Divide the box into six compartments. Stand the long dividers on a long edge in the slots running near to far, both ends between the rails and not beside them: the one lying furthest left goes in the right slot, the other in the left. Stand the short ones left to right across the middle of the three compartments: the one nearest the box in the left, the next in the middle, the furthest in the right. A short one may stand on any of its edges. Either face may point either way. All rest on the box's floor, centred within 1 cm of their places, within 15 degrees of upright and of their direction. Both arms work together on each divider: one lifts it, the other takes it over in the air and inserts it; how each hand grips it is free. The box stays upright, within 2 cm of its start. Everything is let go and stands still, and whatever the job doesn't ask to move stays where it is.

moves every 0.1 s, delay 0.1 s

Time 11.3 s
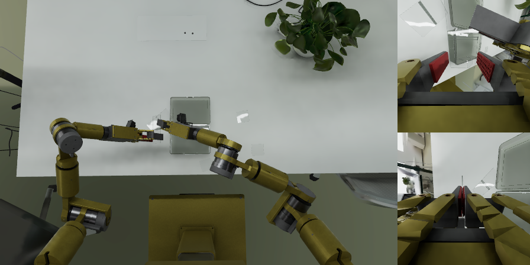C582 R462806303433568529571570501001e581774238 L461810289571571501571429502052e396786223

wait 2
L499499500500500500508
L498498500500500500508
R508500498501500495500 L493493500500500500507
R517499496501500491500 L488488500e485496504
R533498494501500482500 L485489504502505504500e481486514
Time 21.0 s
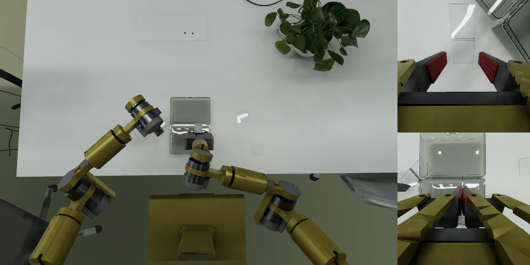C582 R497821296496595531600504500001e566763241 L453832305501600499566499425058e406754247

R500502500
R500503500
R500502500
hold
hold
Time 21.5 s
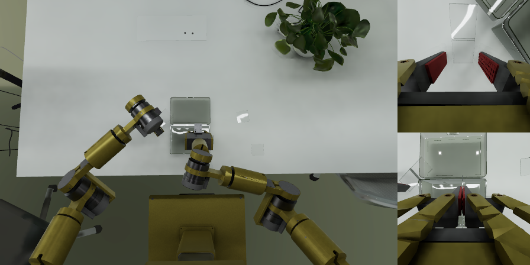C582 R497822296496595532600505500001e566763240 L453832305501600499566499425058e406754247

R500499500
R500498500
hold
R500498500
R500497499
R501494499
R502492499500500501500
R501493500
R500495500
R500499500
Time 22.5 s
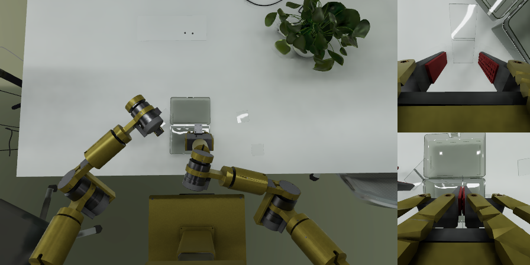C582 R497819296495595531600505501001e566763241 L453832305501600499566499425058e406754247

R500502500
R500503500
R500503500
R500503500
R500503500
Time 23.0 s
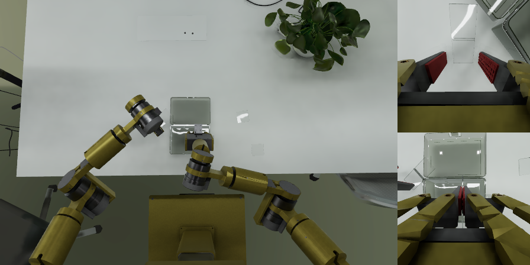C582 R496820295494595531600506501001e566763241 L453832305501600499566499425058e406754247

hold
hold
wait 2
R500501500500501499500
R501502500
R501502500
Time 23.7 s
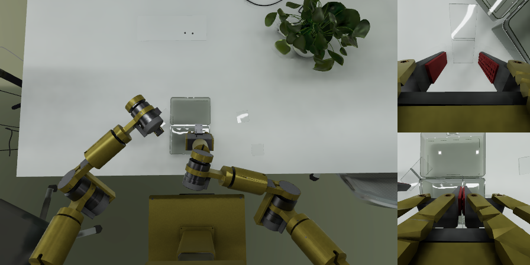C582 R498821296496595531600505500001e566763240 L453832305501600499566499425058e406754247

R501503501501501500500
R501502501
R501502500
R501502500
R500503500
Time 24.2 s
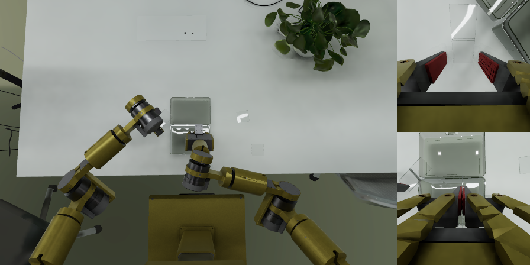C582 R497822296496595532600505499001e567764240 L453832305501600499566499425058e406754247

R500503500
R501503500
R500502500
R500502500
R500503500
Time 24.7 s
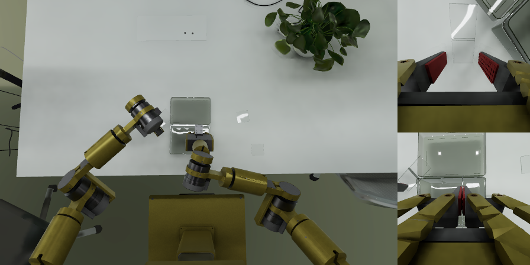C582 R497823296495595532600505499001e567765240 L453832305501600499566499425058e406754247

R500502500e496503496
Re496503496
hold
hold
hold
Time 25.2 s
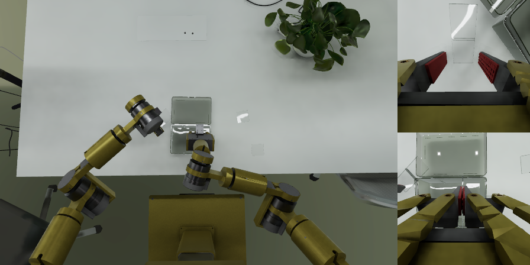C582 R498824296496595532600505499001e567766239 L453832305501600499566499425058e406754247

hold
R500502500
R500504500500501499500
R499509500499501497500
R498512500499500497500
R499508501
R499506500500500499500
R500503500
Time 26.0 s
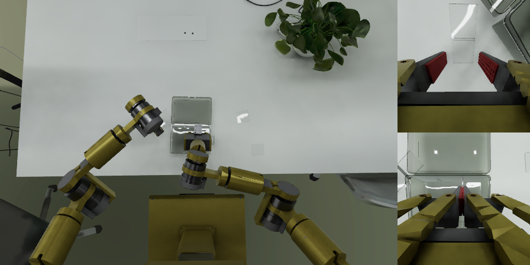C582 R498828296499595531600501498000e566763240 L453832305501600499566499425058e406754247

hold
hold
hold
R500500500500500500514
R500500500500500500512
R500500500500500500511
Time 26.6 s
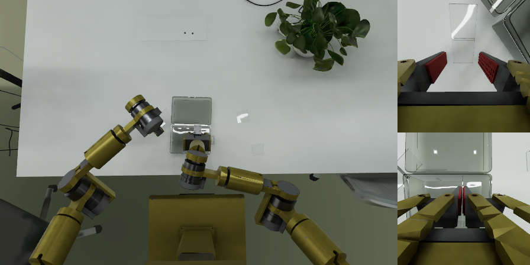C582 R498829296500595531600501498006e566763240 L453832305501600499566499425058e406754247

hold
hold
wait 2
R500500500500500500510 L500505500
R500500500500500500510 L501509500501499501500
R500491497500500500507 L501514500
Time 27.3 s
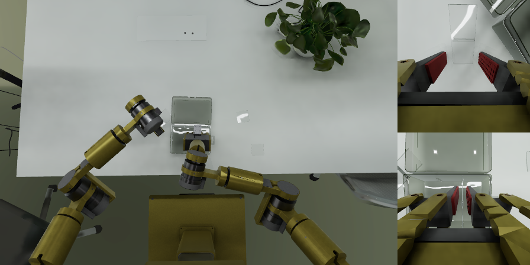C582 R498829296500595531600501498017e566763241 L453834305501600499566499425058e406754247

R500482495 L501518500
R496465496500500503500 L500513499
R494451498500500506500 L500508499
R480448503501499524500 L500504500
R467449507501498540500
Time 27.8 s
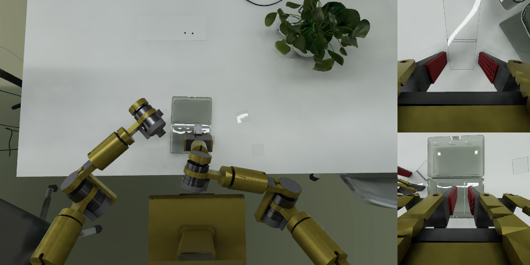C582 R494812294489594531599512499020e568761242 L454840305500600500566500425058e407756246

R474457509500499540500
R475461508500499537500
R483474505500499526500
R491485503500500515500e525510496
R496493501500500507500e518500503
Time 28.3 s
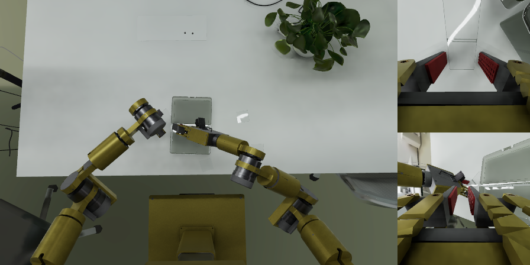C582 R479791297435570530574568502020e585776237 L454840305500600500566500425058e407756246

R502500501
hold
hold
L500500500500500500495
L500500500500500500495
L500500500500500500495
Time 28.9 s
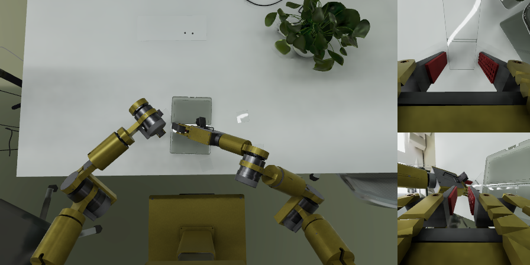C582 R479791297433568530571570501020e589777237 L454840305500600500566500425056e407756246

L500500500500500500492
L500501500500500500495
L500500500500500500492
L499500500500500501492
L500500500500500500495
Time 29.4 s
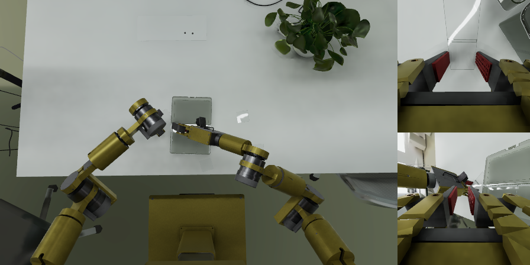C582 R479791297433568530572570501020e589777237 L454839305500600500566500425047e407756246

L500500500500500500492
L499500500500500500495
L500500500500500500495
L500501500500500500506
hold
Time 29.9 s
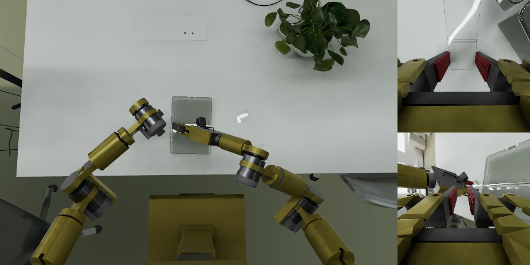C582 R479791297433568530572570501020e589777238 L454839305500600500566500425046e407756246

hold
L500500500
hold
hold
L500499500
L500498500
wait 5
L497499499
L494498499
L489497497
Re509494506 L484496496
Re510493507 L485483495
R502501501 L488469494
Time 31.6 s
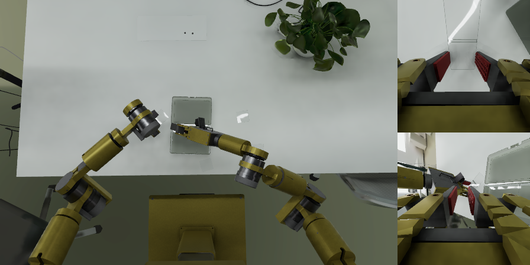C582 R479790297433568530571570502020e590776238 L448837304500600500565500424046e402758246

L498463493498495495500
L504463491496489490500
L510473490494483484500
L513483489491478480500
L513487488490477479500
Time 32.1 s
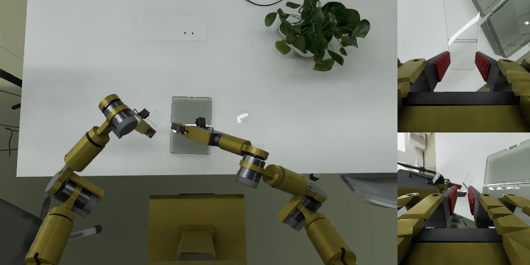C582 R479791297433568530571570502020e591775239 L450820299519598494578482440046e394759245

Re505496503 L514487488491477479500
Re505496503 L514487487490476479500
L513487487490476479500
R488509503 L511488489491479481500
R477519506 L511490490492481482500
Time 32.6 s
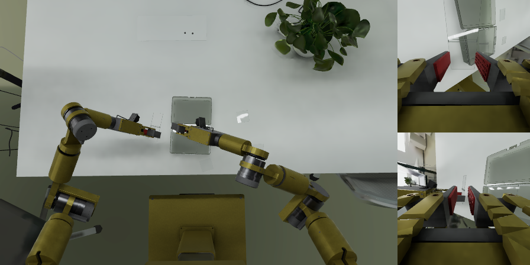C582 R478791298433568530571570502020e591774240 L458813292557582495580443483046e387774234

R475524507 L508493493495487487500
R476524509 L504497494496492493500
R486513505 L502498497498496497500
R496503500
hold
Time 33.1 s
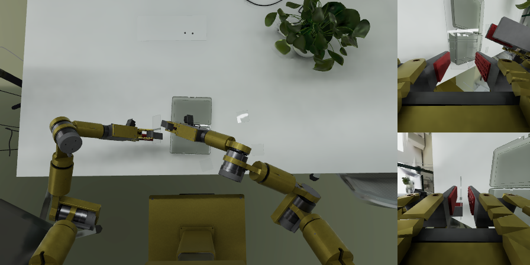C582 R469801301433568530572570501020e585775238 L460810290570571501571430502046e387784225

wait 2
R498501501
R496503501
R492505501500500501500
R489508502
R489509503500500501496
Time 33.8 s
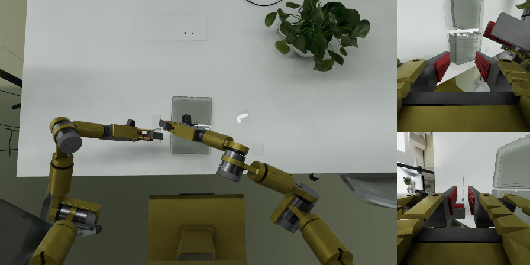C582 R466802302432567530571571502020e584775238 L460810290570571501571430502046e387784225

R489509503
R493508502500500500495
R495505502e500496504
R498502501500500500485e501496504
R500500501500500500485
